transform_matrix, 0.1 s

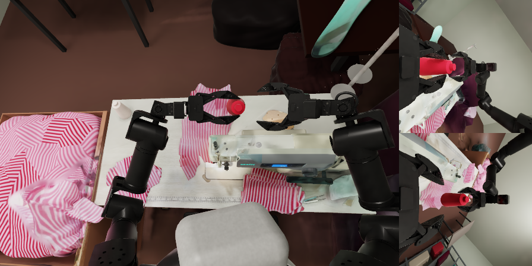R 496 -93 363, 25 87 -43, 88 -2 48, 92. L 488 -36 378, 7 -98 -17, -88 2 -48, 50. Camera 150 -9 1072, 34 13 -93, 3 -99 -13
right matrix: -0.407 0.879 0.249 0.496 0.496 -0.016 0.868 -0.093 0.767 0.477 -0.430 0.363; gripper: 0.092
left matrix: -0.471 -0.880 0.067 0.488 -0.178 0.021 -0.984 -0.036 0.864 -0.475 -0.166 0.378; gripper: 0.050

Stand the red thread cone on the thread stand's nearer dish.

right matrix: -0.409 0.879 0.243 0.503 0.493 -0.011 0.870 -0.065 0.768 0.476 -0.429 0.348
left matrix: -0.471 -0.880 0.066 0.488 -0.176 0.020 -0.984 -0.036 0.865 -0.475 -0.165 0.378; gripper: 0.007
